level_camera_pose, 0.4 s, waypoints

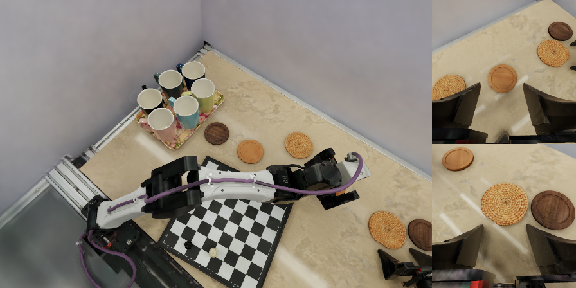R 519 743 -2, -4 40 92, 100 1 5, 88. L 339 672 191, 86 42 28, 31 0 -95, 88. Camera 762, -1 91 42, 100 1 0
R630686250496540592600501505088 L585668298586542528531500405088

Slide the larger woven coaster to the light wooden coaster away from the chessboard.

R630689251496540592600501504089 L585668298586542528531500405089
